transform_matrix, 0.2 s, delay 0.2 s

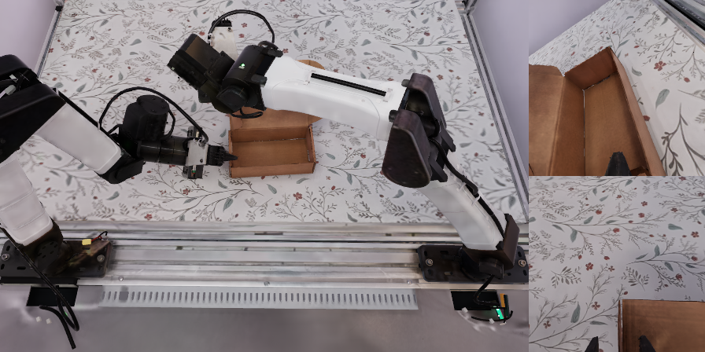R 343 88 150, 76 12 -64, 12 -99 -5, 28. L 203 73 64, 7 -93 -36, -87 11 -47, 0. Camera -179 13 750, 45 -1 -90, 1 -100 2
right matrix: 0.640 0.118 0.759 0.343 0.038 -0.992 0.123 0.088 0.767 -0.050 -0.640 0.150; gripper: 0.028
left matrix: -0.482 -0.873 0.075 0.203 -0.350 0.114 -0.930 0.073 0.803 -0.474 -0.360 0.064; gripper: 0.000

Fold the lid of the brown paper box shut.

right matrix: 0.641 0.118 0.758 0.330 0.039 -0.992 0.122 0.085 0.766 -0.048 -0.641 0.159; gripper: 0.030
left matrix: -0.473 -0.878 0.076 0.202 -0.366 0.117 -0.923 0.075 0.802 -0.464 -0.377 0.061
